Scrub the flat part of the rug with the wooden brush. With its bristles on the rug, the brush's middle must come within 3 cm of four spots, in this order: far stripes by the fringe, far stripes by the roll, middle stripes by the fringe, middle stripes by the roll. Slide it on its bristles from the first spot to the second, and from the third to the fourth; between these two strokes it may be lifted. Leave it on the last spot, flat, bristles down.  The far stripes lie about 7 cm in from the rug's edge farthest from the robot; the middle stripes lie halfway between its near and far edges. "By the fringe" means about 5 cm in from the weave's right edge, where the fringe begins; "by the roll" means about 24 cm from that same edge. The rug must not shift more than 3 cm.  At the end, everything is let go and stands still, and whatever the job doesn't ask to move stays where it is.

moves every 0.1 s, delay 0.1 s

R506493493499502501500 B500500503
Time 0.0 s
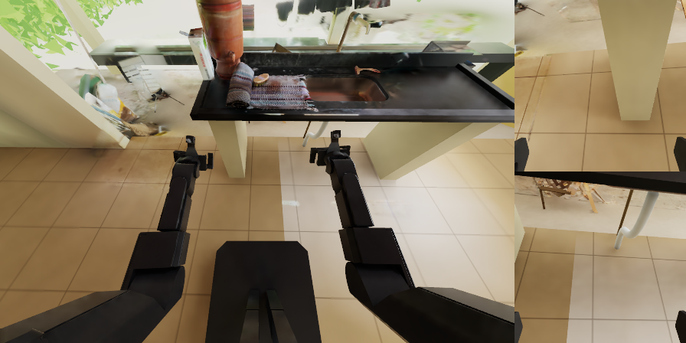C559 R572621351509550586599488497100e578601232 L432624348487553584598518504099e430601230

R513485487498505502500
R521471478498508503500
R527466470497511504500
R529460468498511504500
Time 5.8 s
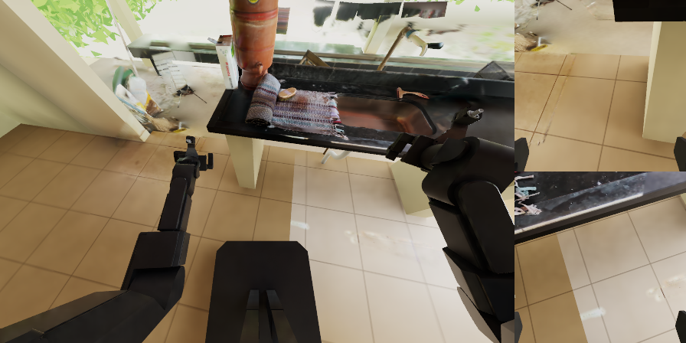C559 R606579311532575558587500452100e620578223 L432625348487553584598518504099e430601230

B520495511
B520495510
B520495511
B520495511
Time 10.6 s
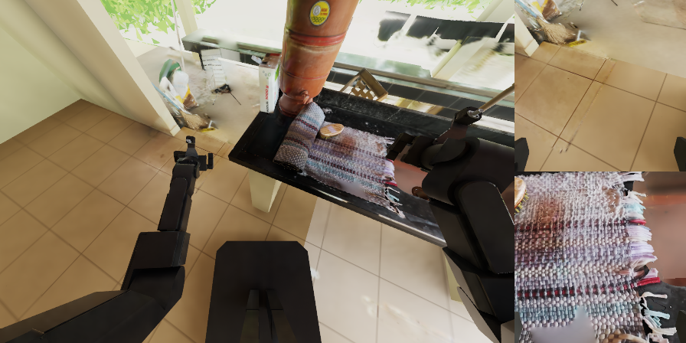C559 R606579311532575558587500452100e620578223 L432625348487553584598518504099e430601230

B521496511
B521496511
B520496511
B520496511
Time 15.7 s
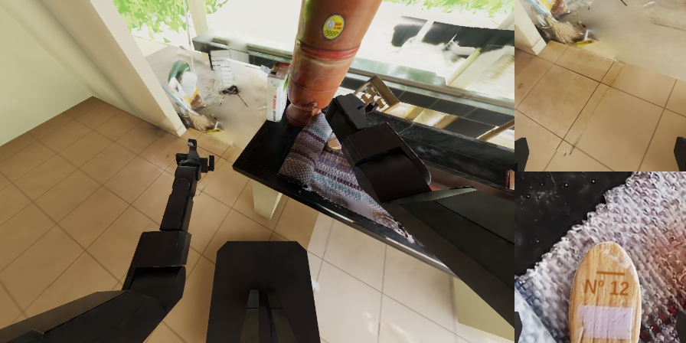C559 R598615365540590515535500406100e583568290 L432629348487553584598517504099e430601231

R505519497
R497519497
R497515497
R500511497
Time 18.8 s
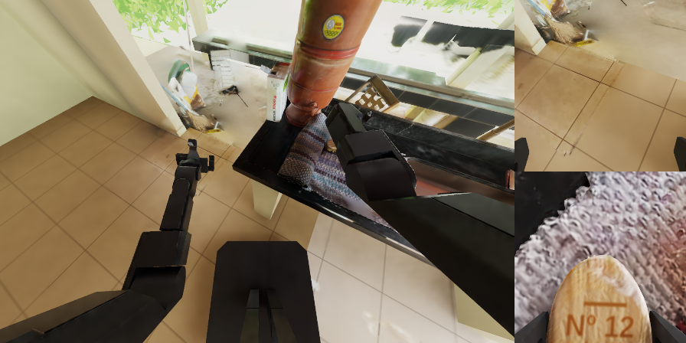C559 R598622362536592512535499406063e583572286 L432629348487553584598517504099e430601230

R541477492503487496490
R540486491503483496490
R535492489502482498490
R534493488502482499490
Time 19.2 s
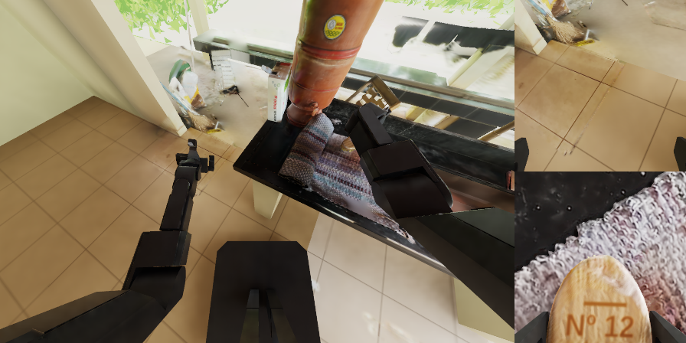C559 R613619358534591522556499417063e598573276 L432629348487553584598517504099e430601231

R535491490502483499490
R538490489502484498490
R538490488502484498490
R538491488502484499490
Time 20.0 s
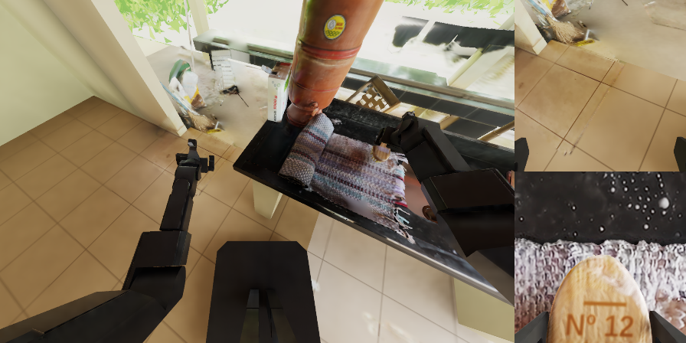C559 R635617350516591539591501460063e621568255 L432629348487553584598517504099e430601230

R526507488499494499490
R517510492
R512510496
R508510498
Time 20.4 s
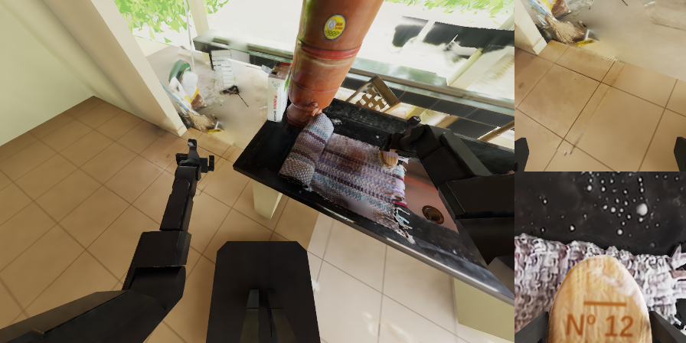C559 R642622347515591539594500465063e624565252 L432629348487553584598517504099e430601230

R504509499
R503507500
R501505501
R499506502
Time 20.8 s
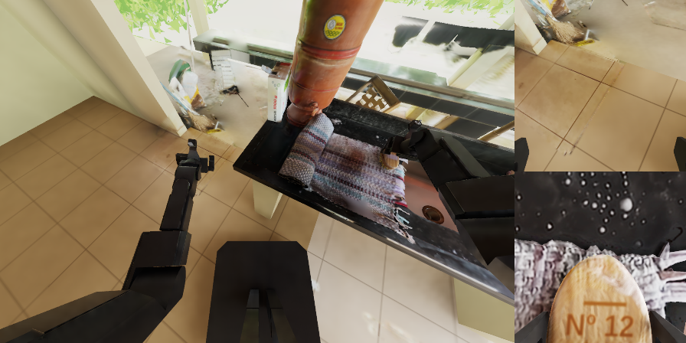C559 R645625346516591539593499464063e624565252 L432629348487553584598517504099e430601231

R497507502
R496508502
R497506502
R496506501
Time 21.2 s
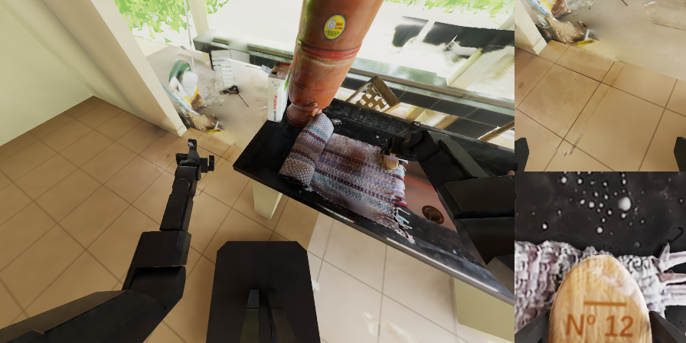C559 R645626347515591540593500464063e624566253 L432629348487553584598517504099e430601230

R497507500
R496506501
R496506501
R496506501
R496506501
R496506501
R496506501
R487506505
R478506509
R465506515
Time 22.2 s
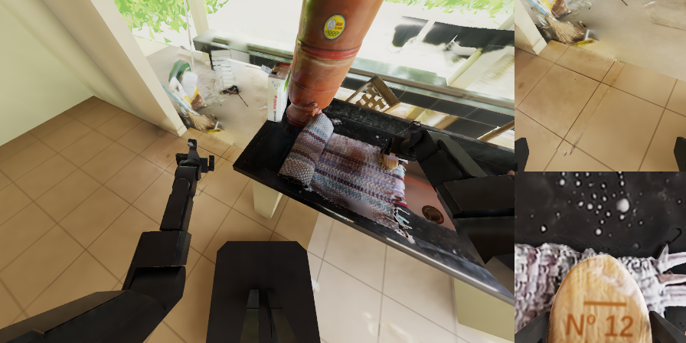C559 R645626347518590539592499461063e622566254 L432629348487553584598517504099e430601230

R453504520500497501490
R444505523500496502490
R440504524500495503490
R446504523500496503490
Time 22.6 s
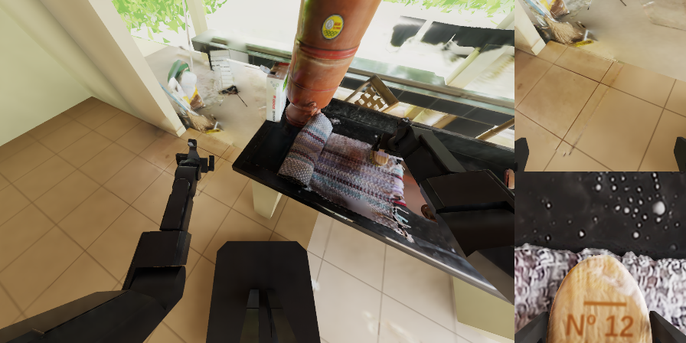C559 R632626354518590539592498461063e618569258 L432629348487553584598517504099e430601231

R450505521500497502490
R451504521500497501490
R449506521499496502490
R449504520499496502490
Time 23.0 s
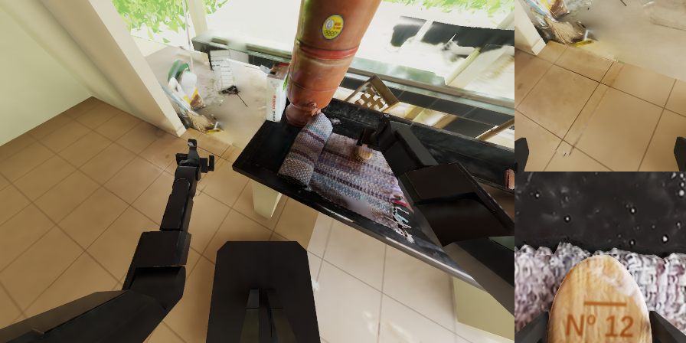C559 R618626361517590540592499462063e611572265 L432629348487553584598517504099e430601230

R454506519
R456505518
R457506517
R464505514
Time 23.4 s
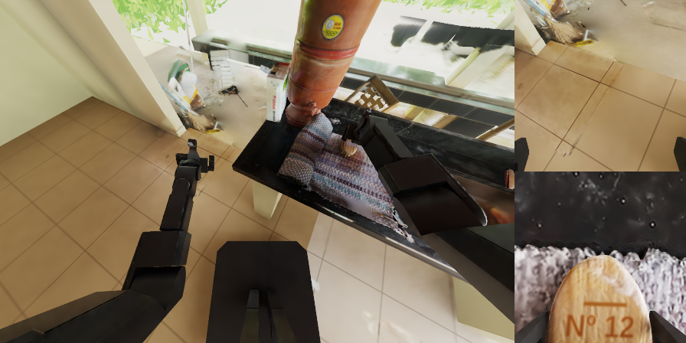C559 R604626368517590540593499463063e604573272 L432629348487553584598517504099e430601230

R472505510
R489504496
R499504485
R510506473
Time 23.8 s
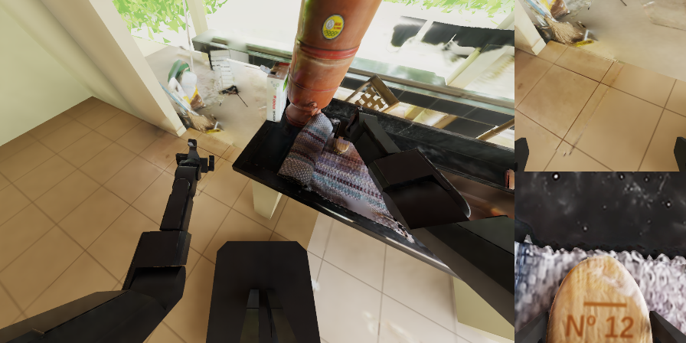C559 R599626369515590541593500464063e601574272 L432629348487553584598517504099e430601230

R520508466
R524508469e515508472
R526509468497502499490e514507471
R527510464497502499490
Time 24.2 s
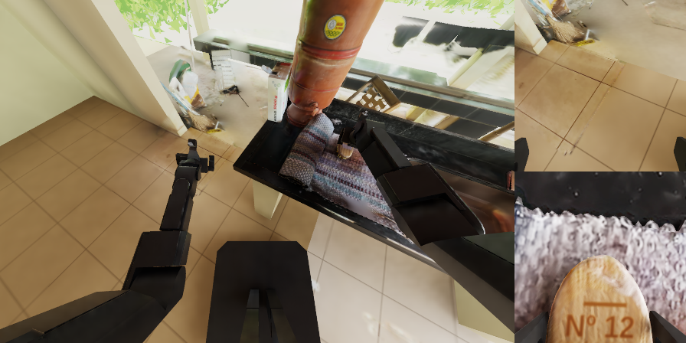C559 R602626360513590542594502466063e606577263 L432629348487553584598517504099e430601230

R528510465497501499490
R535511459496502499490e522500465
R538512451496502498490
R537511455496503498490e522497462
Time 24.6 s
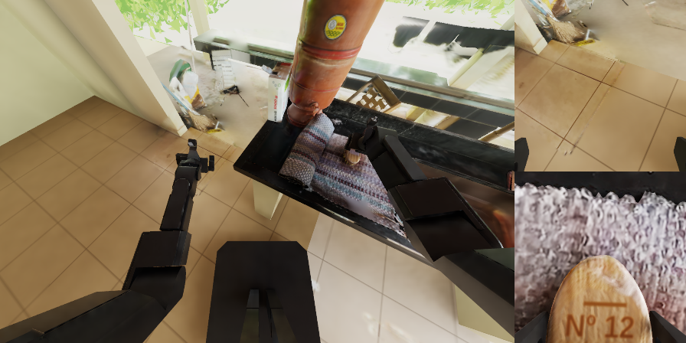C559 R607626353512589544594504467063e611578254 L432629348487553584598517504099e430601230

R540513450495503497490
R532513460495502499490
R524513467496501499490
R527515464496502498490
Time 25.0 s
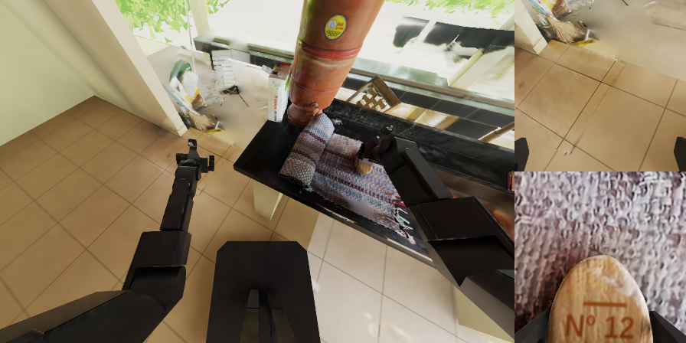C559 R618626340514589544594502466063e617577242 L432629348487553584598517504099e430601230

R528515460496502499490
R527514459494502499490
R528515458493502499490
R527515458495502499490
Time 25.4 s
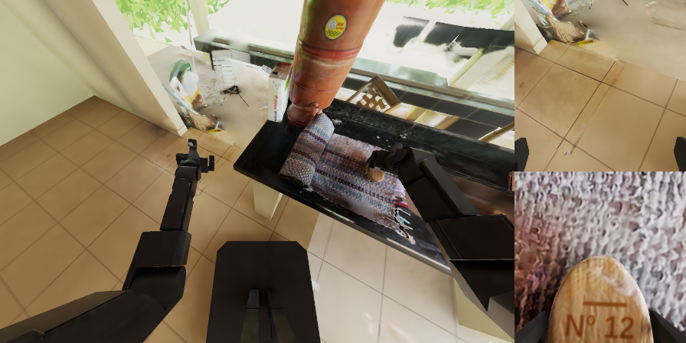C559 R625626331513589544594503466063e621575233 L432629348487553584598517504099e430601230

R521515465494502499490
R522517466494502499490e506494477
R521517464494502499490
R505516480494503499490
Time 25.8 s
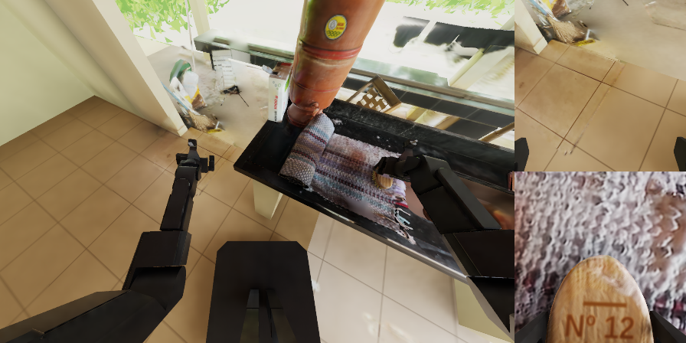C559 R630626325514588545594503466063e623574227 L432629348487553584598517504099e430601231

R491516490494502500490
R477515501495500500490
R465514509496500501490
R465514507497498503490
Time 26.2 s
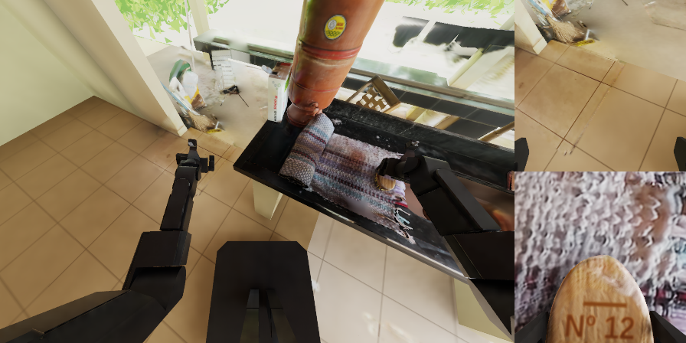C559 R629626325520589541592497461063e622575229 L432629348487553584598517504099e430601230

R457513509498497504490
R453513511497497503490
R454513511498496505490
R454513512498496505490
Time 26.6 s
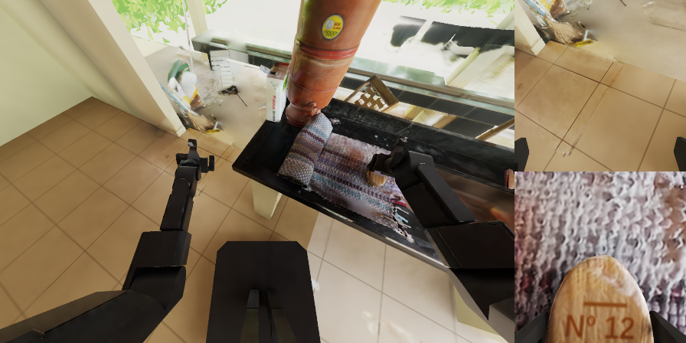C559 R620626330519589542592498462063e619578233 L432629348487553584598517504099e430601231

R456514512497497503490
R459514511498497503490
R458515511497497504490
R456515512497498503490
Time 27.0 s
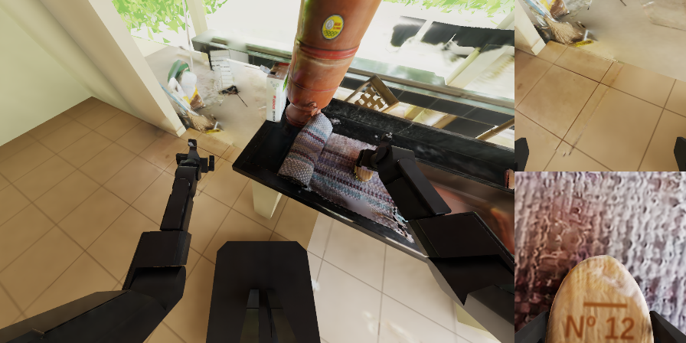C559 R612626334519589542592498461063e614581239 L432629348487553584598517504099e430601230

R461514509497497503490
R460514508497497503490
R464514508496498502490
R462514509497497503490
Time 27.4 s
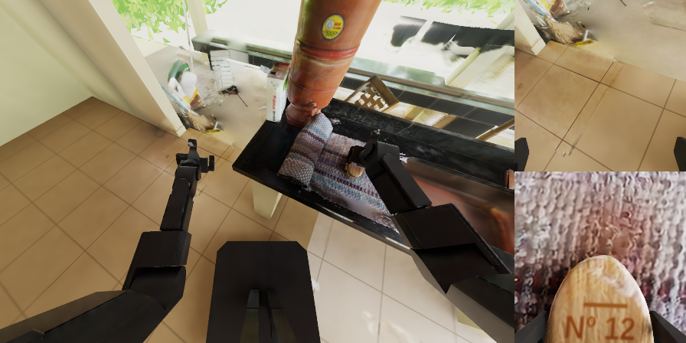C559 R602626339519589542592499462063e609583245 L432629348487553584598517504099e430601230

R465513507497497503490
R471512504496498502490
R471512504496498502490
R471512504497498502490
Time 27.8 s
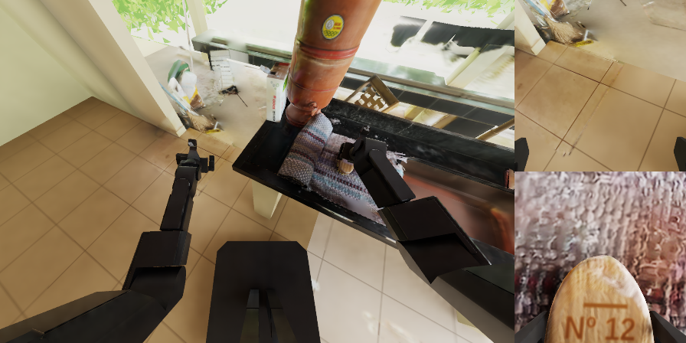C559 R595626343518589542593499462063e605585249 L432629348487553584598517504099e430601230

R476511501497498502490
R480510499497498502490
R481511500497498502490
R479510501497498502490
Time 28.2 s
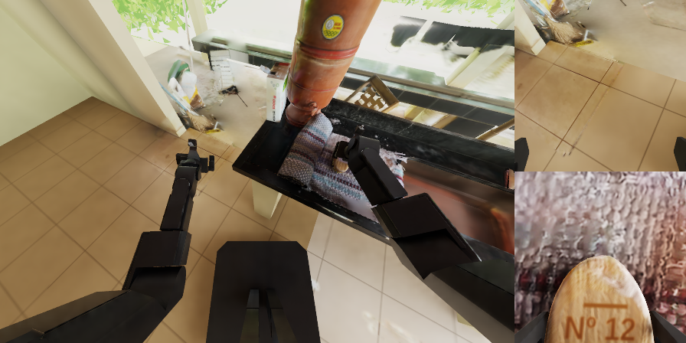C559 R592626344518589542593500462063e603586251 L432629348487553584598517504099e430601230

R478510501497498502490
R477509501497498501490
R480509500497498501490
R482509499497498502490
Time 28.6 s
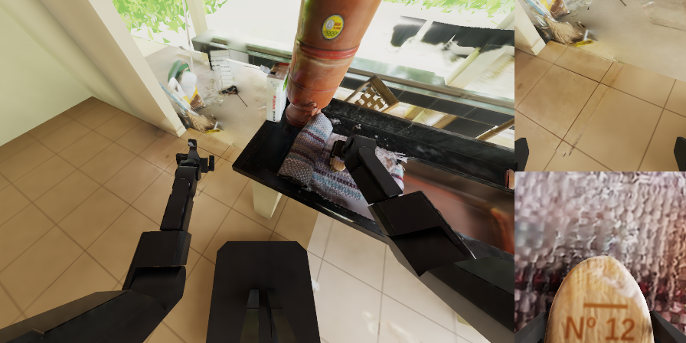C559 R589626345518589542593499462063e602586252 L432629348487553584598517504099e430601230

R486509498497498502490
R487509498497498502490
R488509498497498502490
R500500500500500500490
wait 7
R500500499500500500514
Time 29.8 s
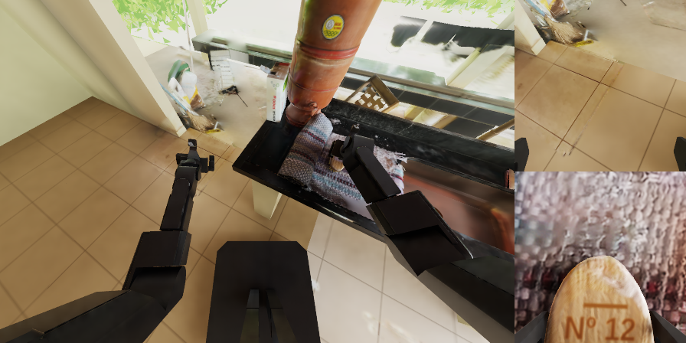C559 R589627345518589542593499462063e601586253 L432629348487553584598517504099e430601230

R501500499500500500514
R501500499500499500526
R502499499500500500517
R502499500500500499509
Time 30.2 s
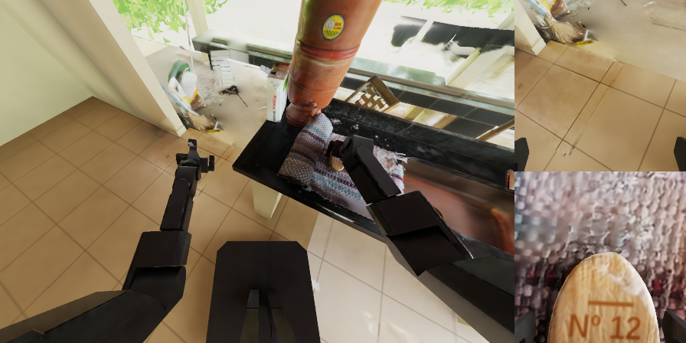C559 R588627345516590541593500463089e601586253 L432629348487553584598517504099e430601231

R501498501
R502498500
R502498500
R501498500
R502490499
R503481498
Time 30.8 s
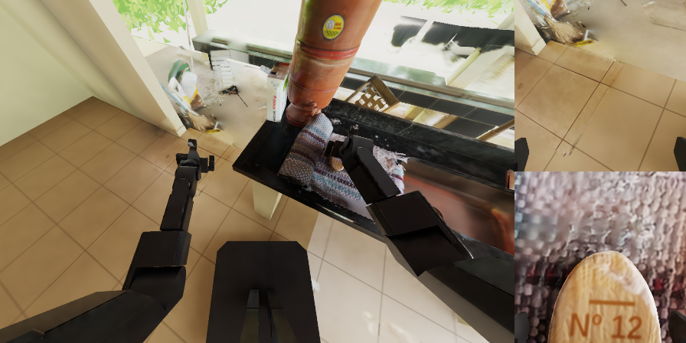C559 R588627344516590540593500463090e602586252 L432629348487553584598517504099e430601230

R503467494
R505456490
R501452484503499499500
R497454479503499499500
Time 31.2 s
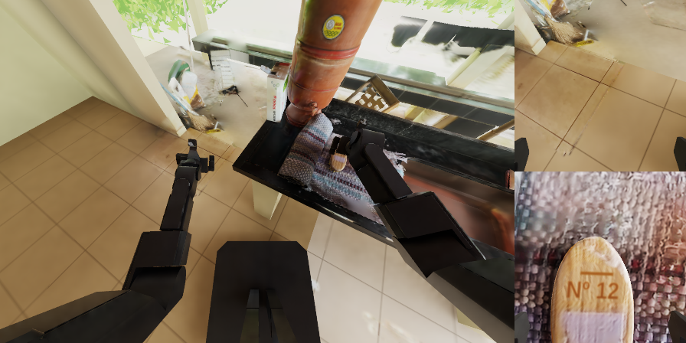C559 R589614339517591539592499461090e607583251 L432629348487553584598517504099e430601230

R494462481503498500500e525481497
R494467484503498500500e526477501
R500477492502497498500
R499484503503498499500
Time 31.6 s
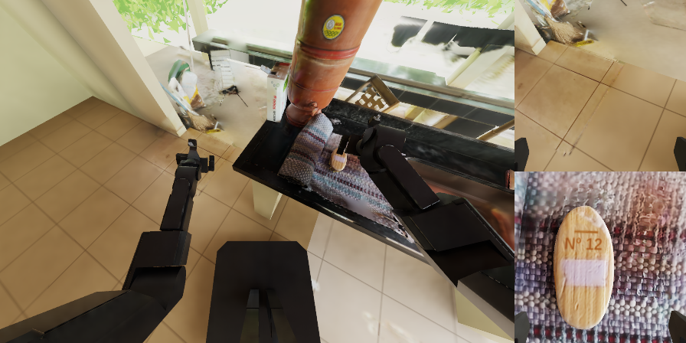C559 R588605331517590539592499462090e613578249 L432629348487553584598517504099e430601230

R498491504
R499492505
R499493505
R499493504
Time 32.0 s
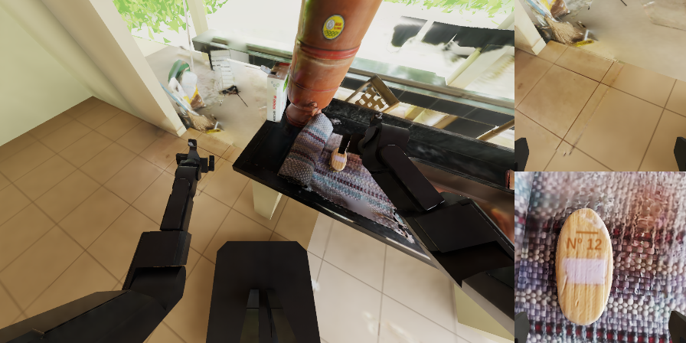C559 R587604332517590540593500462090e614578249 L432629348487553584598517504099e430601230

R500494503
R500496501
R500497501
hold
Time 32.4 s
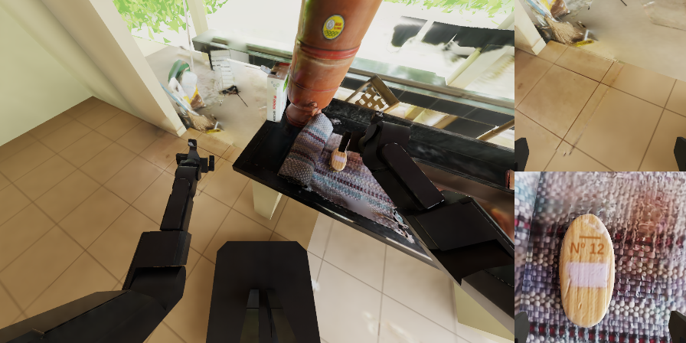C559 R587603332516590541593500463090e614577250 L432629348487553584598517504099e430601230

hold
hold
hold
hold
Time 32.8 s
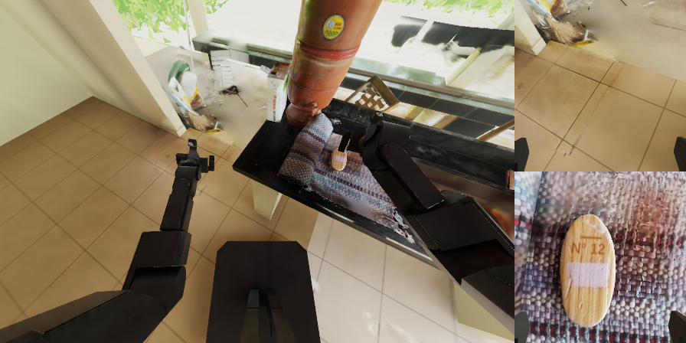C559 R587603332516590541593500463090e614577250 L432629348487553584598517504099e430601230

hold
hold
hold
hold
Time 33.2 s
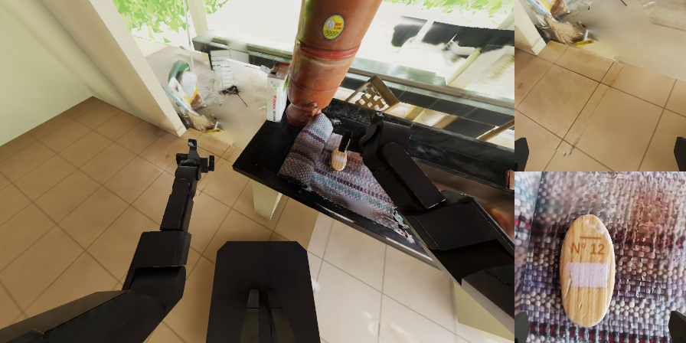C559 R587603332516590541593500463090e614577250 L432629348487553584598517504099e430601230

hold
hold
hold
hold
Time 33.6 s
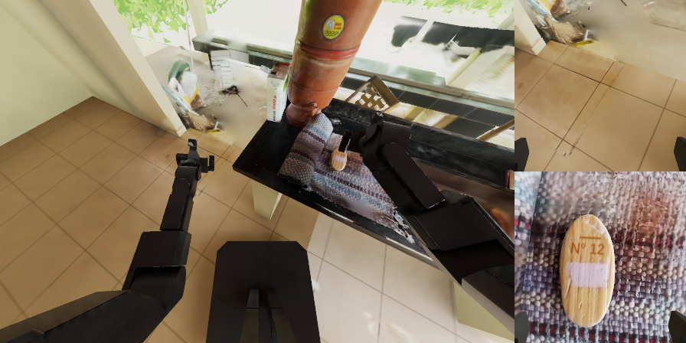C559 R587603332517590541593500463090e614577250 L432629348487553584598517504099e430601230

done
